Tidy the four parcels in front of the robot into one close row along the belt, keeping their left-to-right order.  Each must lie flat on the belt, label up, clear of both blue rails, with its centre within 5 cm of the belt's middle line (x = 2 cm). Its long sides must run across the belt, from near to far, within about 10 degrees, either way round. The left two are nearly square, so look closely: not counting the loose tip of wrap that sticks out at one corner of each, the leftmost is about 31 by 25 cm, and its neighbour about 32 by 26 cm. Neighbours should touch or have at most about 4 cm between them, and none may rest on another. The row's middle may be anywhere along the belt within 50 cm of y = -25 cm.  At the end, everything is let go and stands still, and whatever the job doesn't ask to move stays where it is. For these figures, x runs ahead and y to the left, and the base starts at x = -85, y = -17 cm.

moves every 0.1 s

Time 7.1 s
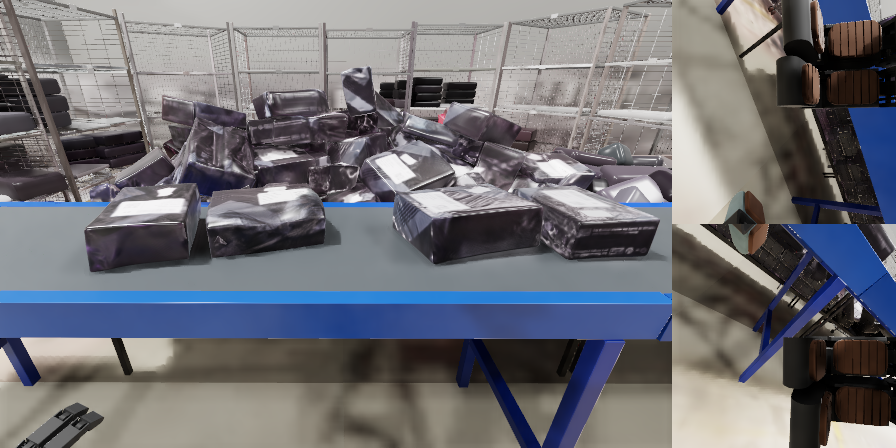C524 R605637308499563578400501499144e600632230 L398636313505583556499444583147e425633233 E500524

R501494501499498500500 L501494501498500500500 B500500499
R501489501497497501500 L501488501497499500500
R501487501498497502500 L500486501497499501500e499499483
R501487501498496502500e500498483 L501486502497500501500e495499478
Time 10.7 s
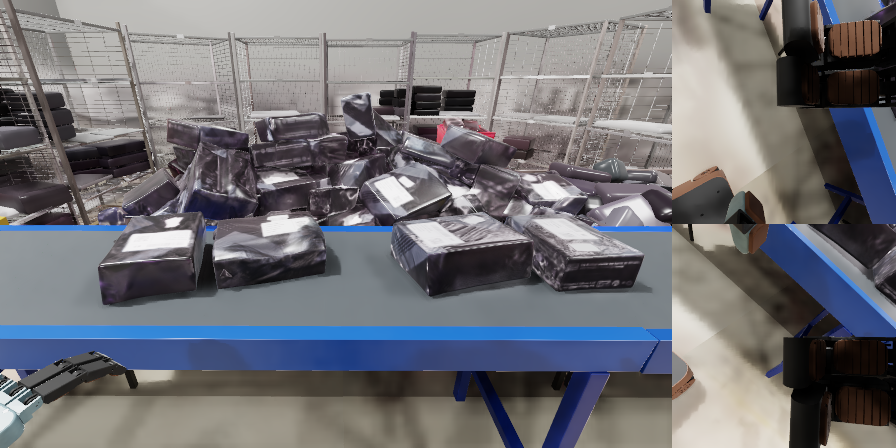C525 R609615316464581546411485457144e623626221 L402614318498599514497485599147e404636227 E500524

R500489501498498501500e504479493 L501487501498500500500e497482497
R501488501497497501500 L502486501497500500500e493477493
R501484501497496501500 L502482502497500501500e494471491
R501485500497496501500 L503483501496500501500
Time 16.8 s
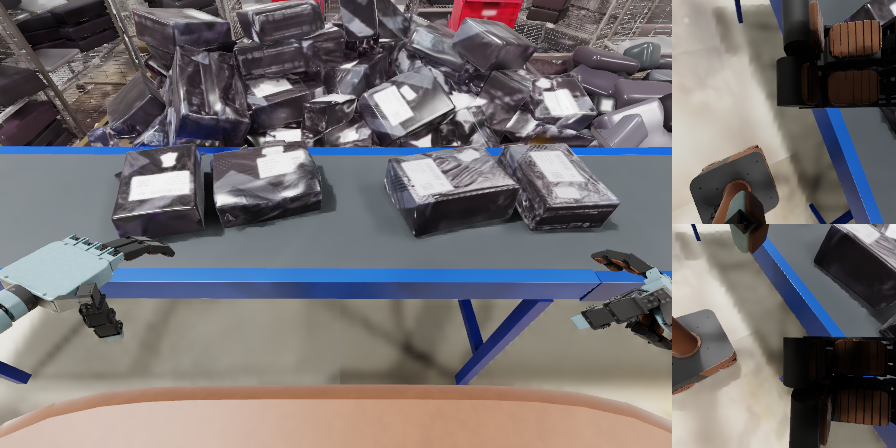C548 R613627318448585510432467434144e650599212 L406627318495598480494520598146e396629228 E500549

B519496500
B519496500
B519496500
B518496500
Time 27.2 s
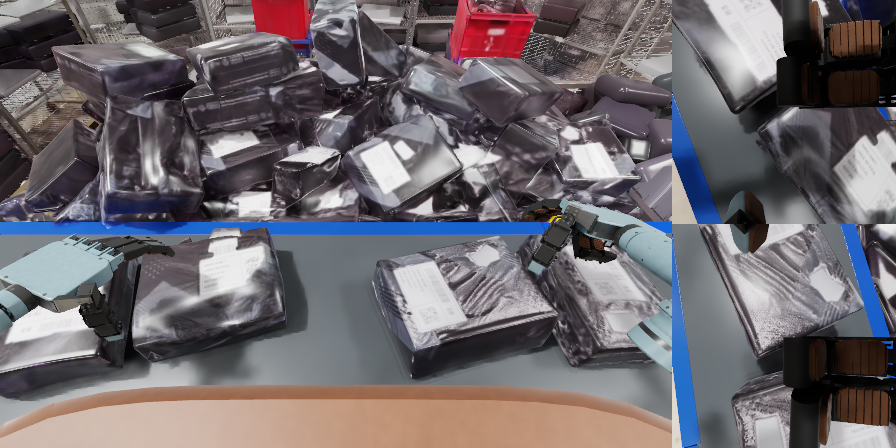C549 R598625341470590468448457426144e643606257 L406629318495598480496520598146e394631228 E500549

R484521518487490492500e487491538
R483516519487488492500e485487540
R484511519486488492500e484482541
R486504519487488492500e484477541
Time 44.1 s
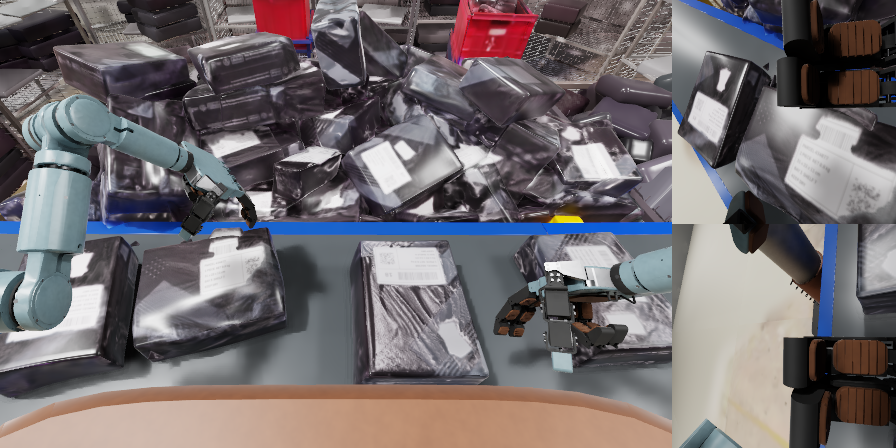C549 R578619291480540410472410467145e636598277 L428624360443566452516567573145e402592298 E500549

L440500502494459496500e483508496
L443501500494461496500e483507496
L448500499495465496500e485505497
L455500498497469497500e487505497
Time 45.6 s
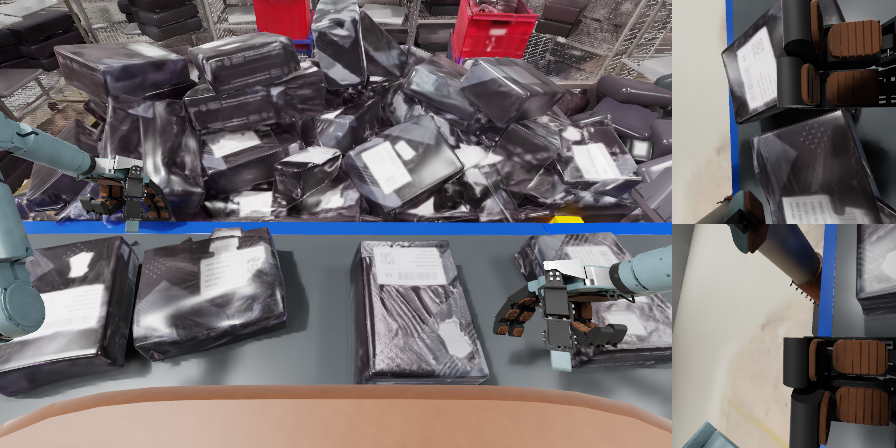C549 R577619291479539410472410467145e635598278 L395625359504562422467575557146e392596296 E500549

R493499503499503502500e498500501
R491498503499504503500e498500501
R488498504499505504500e497500502
R486497505498506504500e496500503
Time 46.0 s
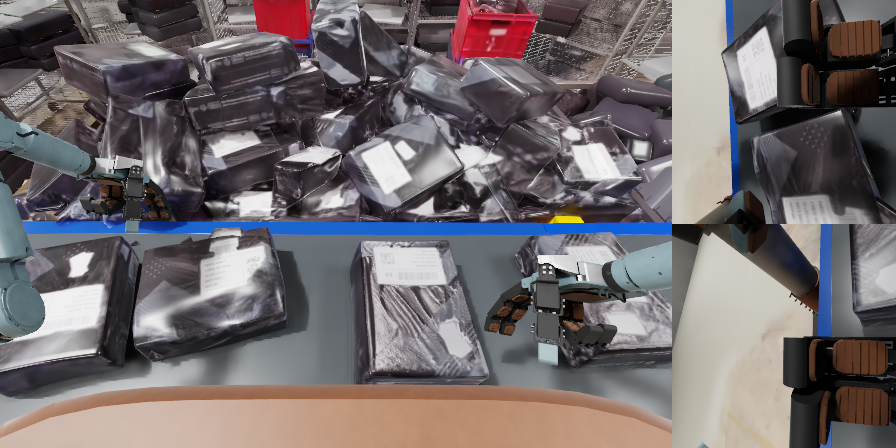C549 R573618292470536412474408471145e634598279 L395625359504562422467575557146e392596296 E500549

R484497505497507504500e495499504
R482496506497508505500e495500503
R481496507497508506500e495500503
R480495508497509506500e494500503
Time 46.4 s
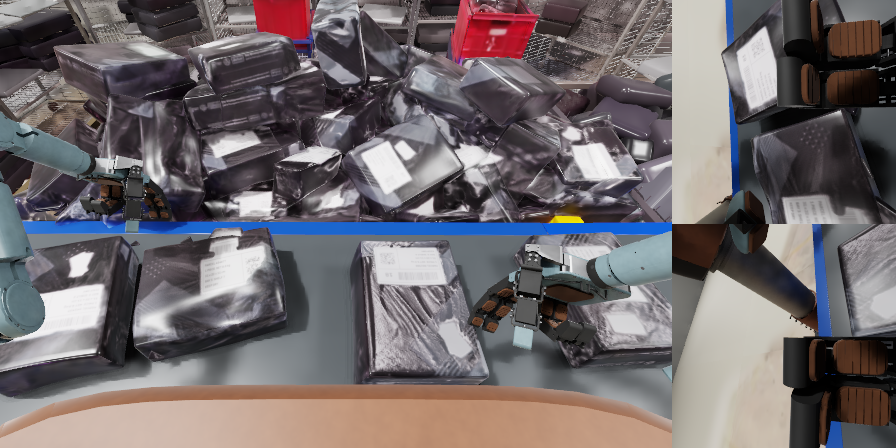C549 R565617295456529415479405479145e632598280 L395625359504562422467575557146e392596296 E500549

R478495509496510507500e493500504
R476494510496511507500e493500504
R476494511496512507500e492499505
R475493512495512507500e491500505
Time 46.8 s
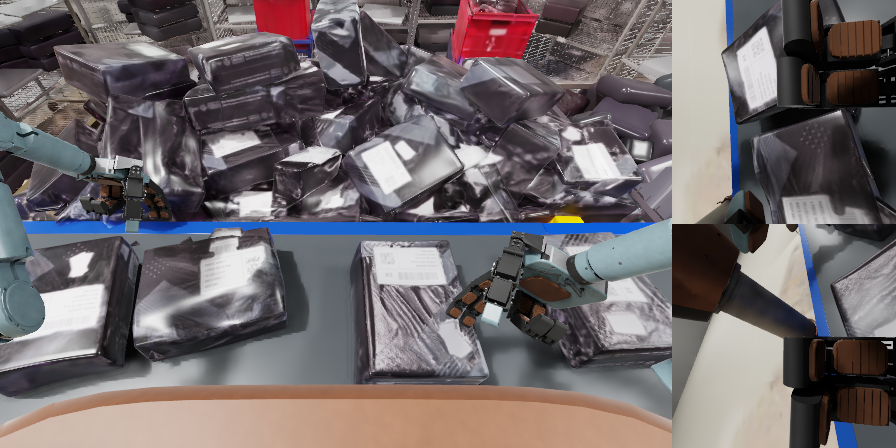C549 R554614300438518423487402488145e629598282 L395625359504562422467575557146e392596296 E500549

R474492512494513508500e491499506
R474492513494514508500e491499505
R474492514494514508500e490499506
R473491516493514508500e489499506
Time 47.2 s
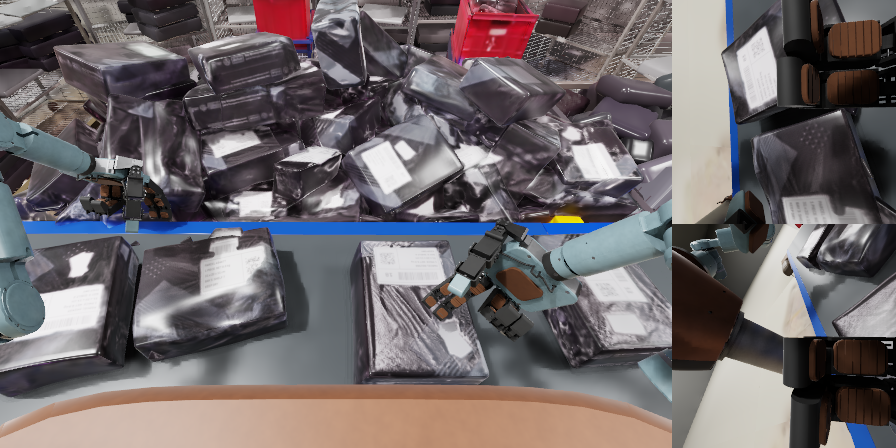C549 R543610306421502438498400500145e625598285 L395625359504562422467575557146e392596296 E500549

R474491517492515508500e489499506
R474491517492516508500e489499506
R475492517492516508500e489499505
R475493518492516508500e489499505
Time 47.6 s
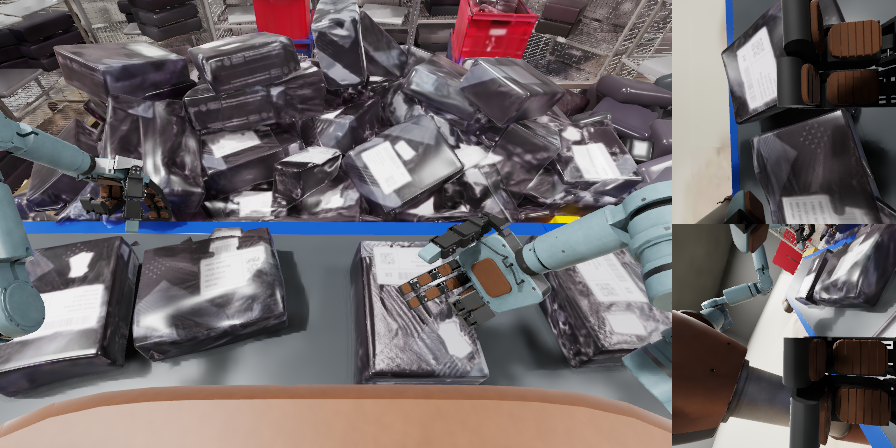C549 R532607314409484461513401511145e620597288 L395625359504562422467575557146e392596296 E500549

R476493519491517508500e488498505
R477493519490517508500e487498506
R478494519490517508500e487498505
R479495519490518508500e487498505
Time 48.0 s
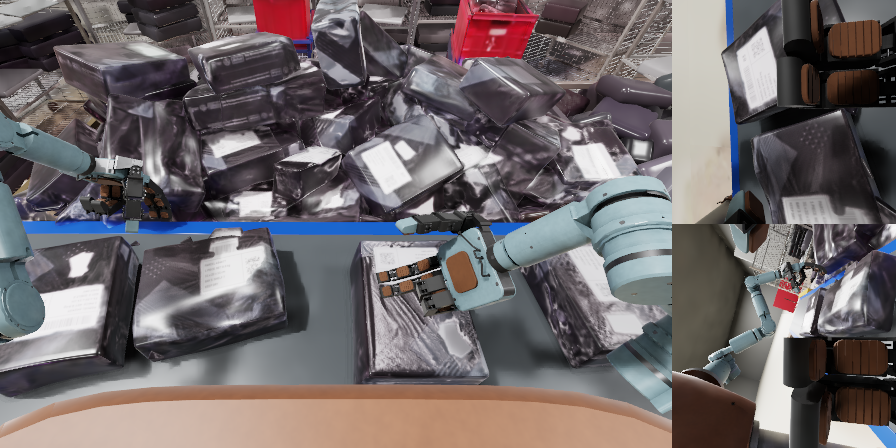C549 R522604323406468492530407520145e614596290 L395625359504562422467575557146e392596296 E500549

R481496518489518507500e486497505
R482497518489518507500e486497505
R482498518488518507500e486496505
R484500517488518507500e486496505
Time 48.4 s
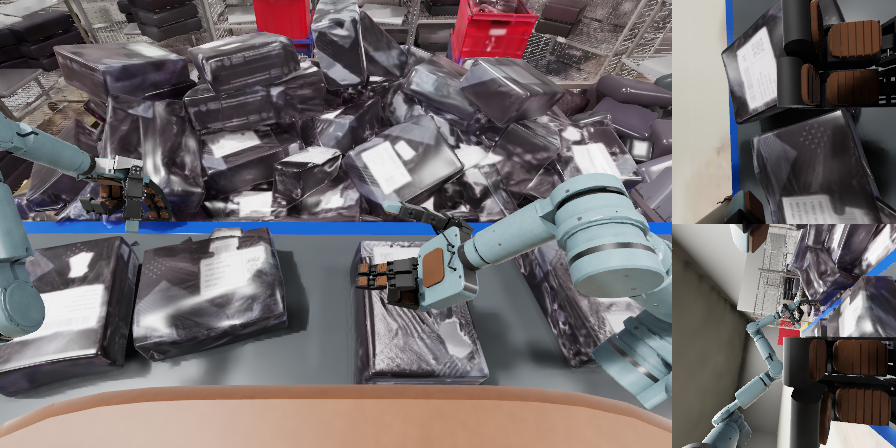C549 R515603332412459526547415525145e608595292 L394625359504562422467575557146e392596296 E500549

R485500516488519507500e486497504
R486502514488519507500e485496504
R487503513488518506500e485496504
R488505512487518506500e484496504
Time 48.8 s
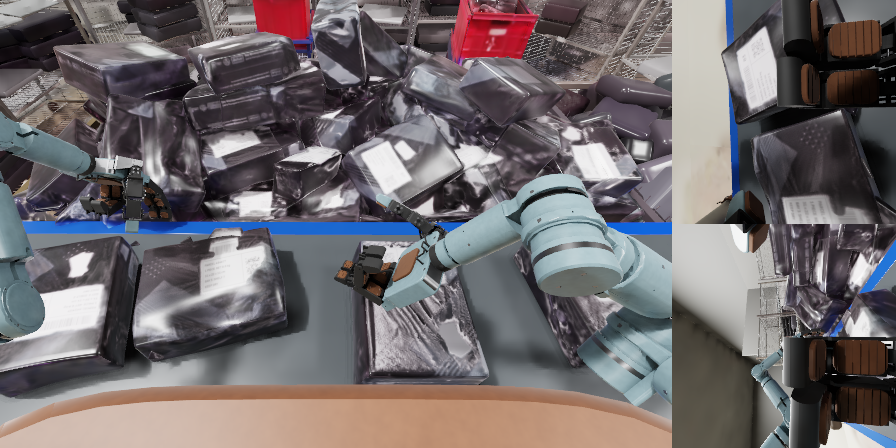C549 R510604338430459558563426524145e602594294 L394625359504562422467575557146e392596296 E500549

R489506510487518506500e485496503
R490507508487518505500e485495503
R490507507487518505500e485495503
R491508505487518505500e485495502
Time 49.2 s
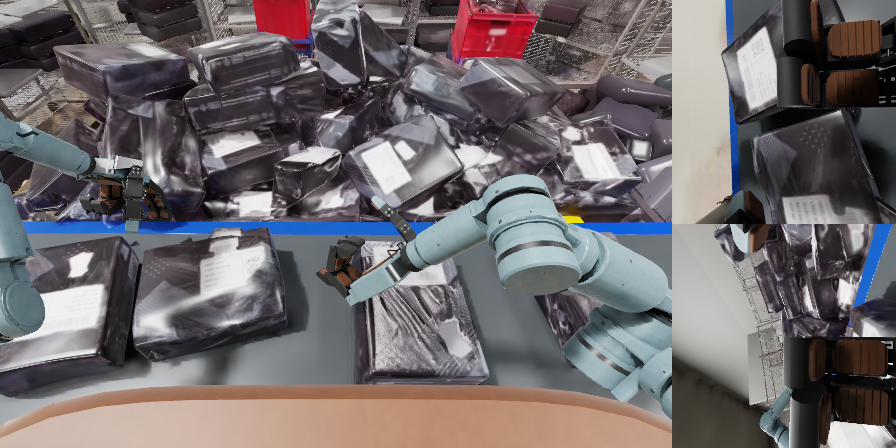C549 R506608342454469583575437518145e596592295 L394625359504562422467575557146e392596296 E500549

R492509502487518505500e486496501
R492510500488518505500e486495501
R492510499488517505500e486495501
R492510497487516504500e485495501
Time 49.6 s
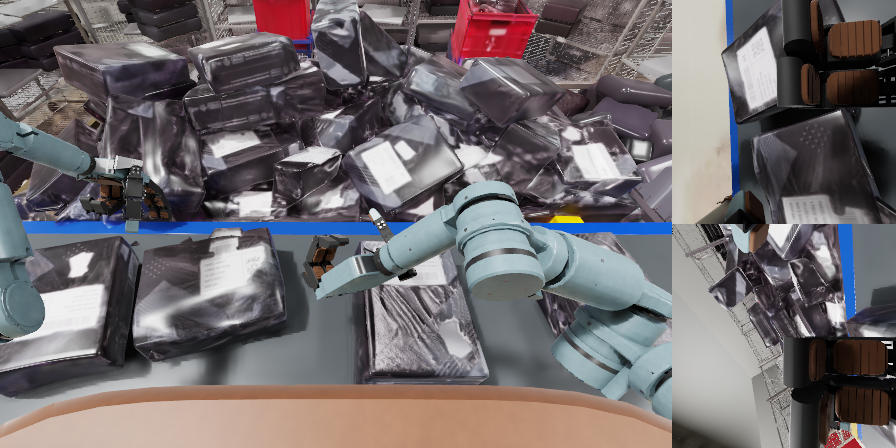C549 R503613342482485597584446507145e590590296 L394625359504562422467575557146e392596296 E500549

R492511495487517504500e485494501
R492510494488517504500e486494500
R492510492488516504500e487495500
R492509490488515504500e487495499
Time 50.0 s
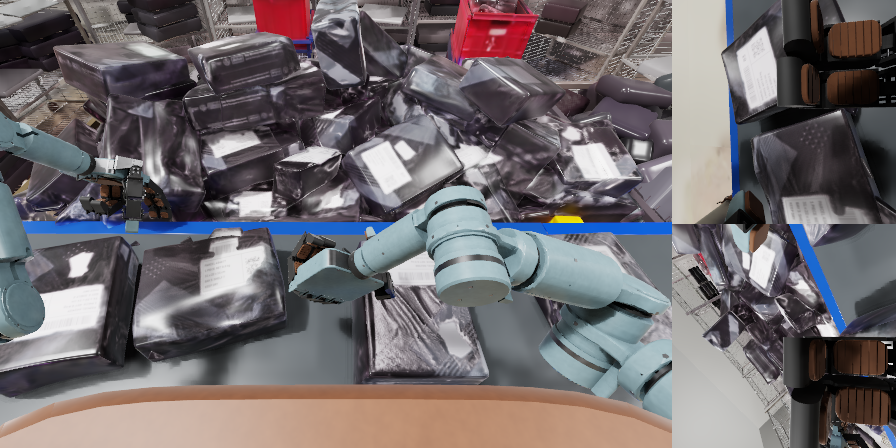C549 R500618339509505599587452495145e584588296 L394625359504562422467575557146e392596296 E500549

R492509490488515504500e487495499
R491509489488515504500e487495499
R491509488489514503500e488495499
R491508487489513503500e488495499
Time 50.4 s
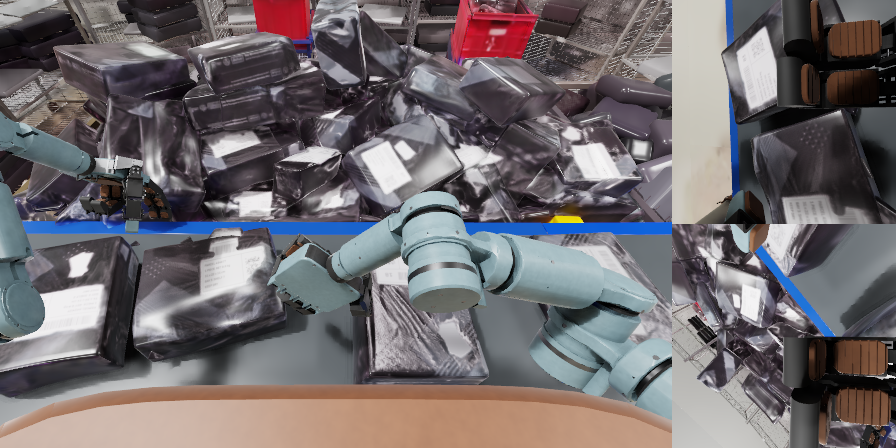C549 R497622333531524592587455483145e579586295 L394625359504562422467575557146e392596296 E500549

R491507486490513503500e489495498
R491507486490513503500e489495498
R490506487490512503500e490495498
R490505487491512503500e490496498
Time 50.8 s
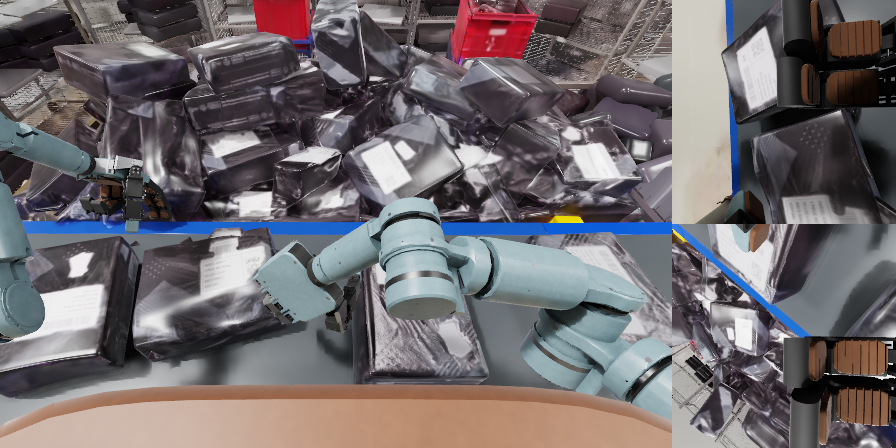C549 R493625327547541579585455472145e574584295 L394625359504562422467575557146e392596296 E500549

R490504486491511503500e491496498
R491504487491510503500e492496498
R491503488492509503500e492496498
R491503488493509502500e492496498
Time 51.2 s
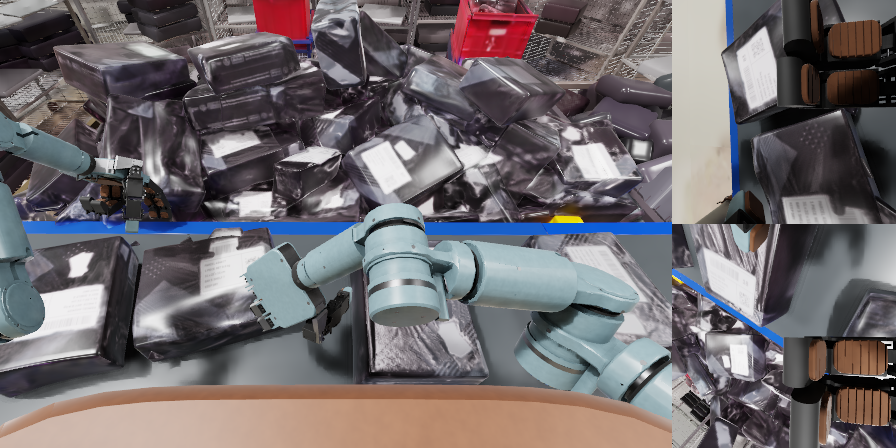C549 R489627321556553564582455465145e571583294 L394625359504562422467575557146e392596296 E500549

R491502488493508502500e492496498
R492502490494507502500e494497498
R493502491495507502500e494497498
R493501491495506502500e495497498
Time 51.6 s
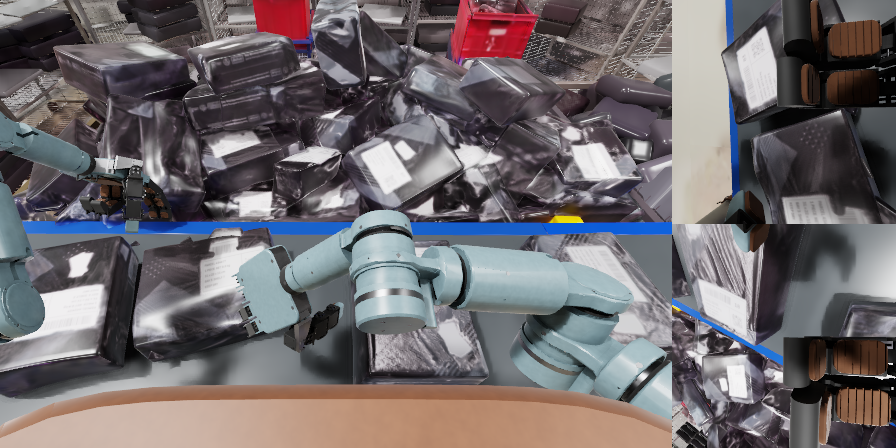C549 R486628316561560552579454460145e568582293 L394625359504562422467575557146e392596296 E500549

R493500492495505501500e495497498
R494500494496505501500e495498498
R495500495497504501500e497499499
R497500496498503501500e498499499
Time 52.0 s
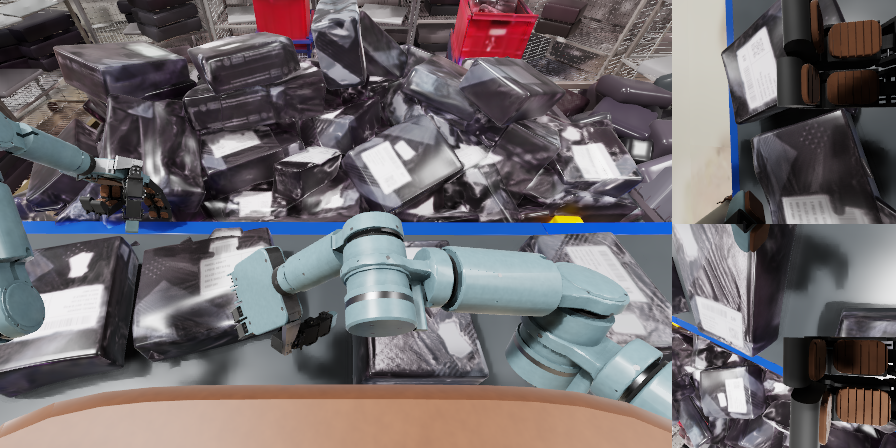C549 R484628314563564544577453458145e566581292 L394625359504562422467575557146e392596296 E500549

R498500498e499499500
R499500499e499499500
Re499499500
hold
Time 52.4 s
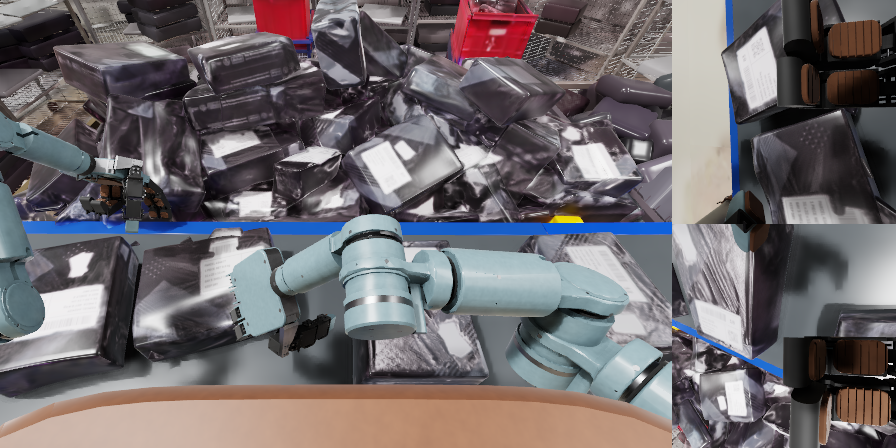C549 R483629313563565542577453457145e566581292 L394625359504562422467575557146e392596296 E500549

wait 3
R499506501 L500505500
R499512501500499499500 L500511500500499499500
R500514500 L501513499
R500514500500499499500e494518487 L501513499e517507498
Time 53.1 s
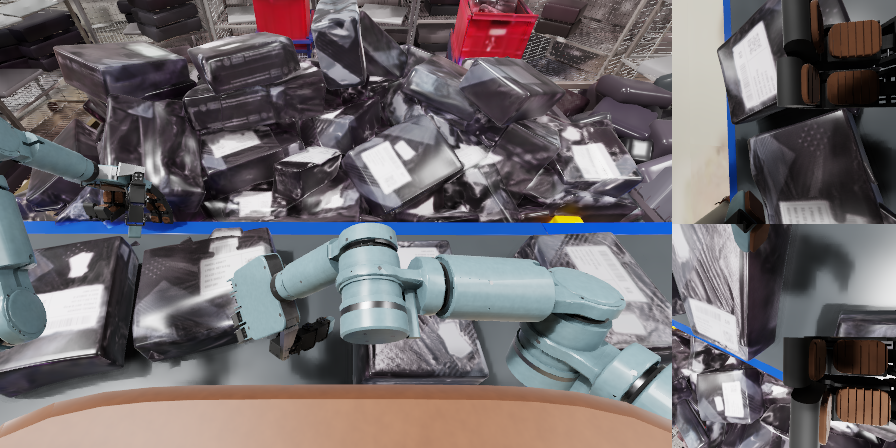C549 R483632313563564543577452458145e566582292 L394628359505561421467575557146e392598294 E500549

R499514500e493520486 L501514500e521506499
R498511497498499500500 L504511500500499498500
R499511500 L502510499
R499513501500499499500 L501512499499499500500
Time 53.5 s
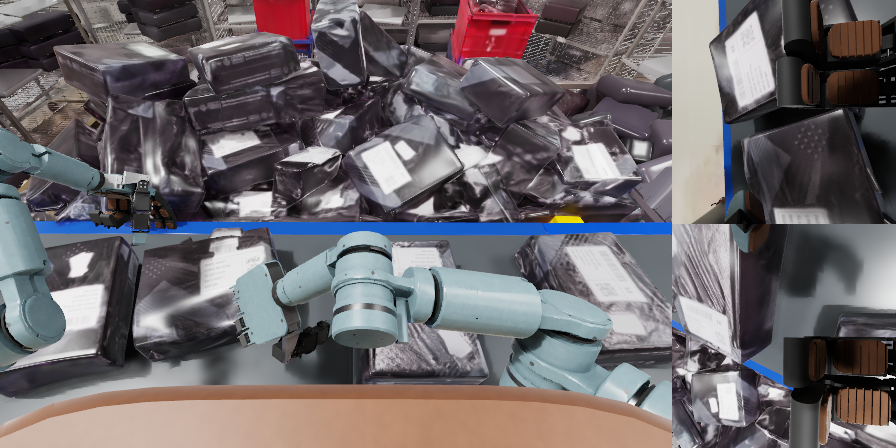C549 R482638314563563545577452459145e564588288 L394634359506561421467576556146e398601293 E500549

R500514501 L501513499e511504498
R500513501501499499500e498509493 L501513498500499499500e513504497
R500514501e498508493 L503513498
R499511499499499500500 L501511499
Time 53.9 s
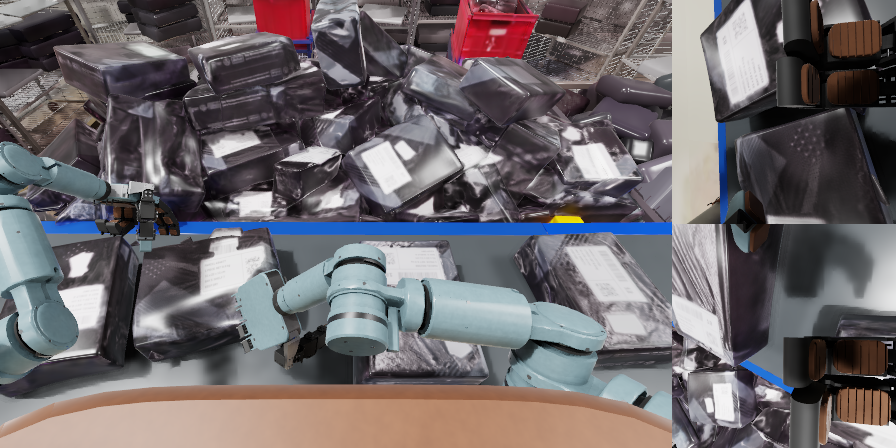C549 R482644314563562547578451460145e563591285 L395639358507561421467576556146e401603292 E500549

R500511501500498500500 L501510499
R500513501 L501512498499499499500
R500514501500499500500 L501513497
R500513502 L501513497e508504497
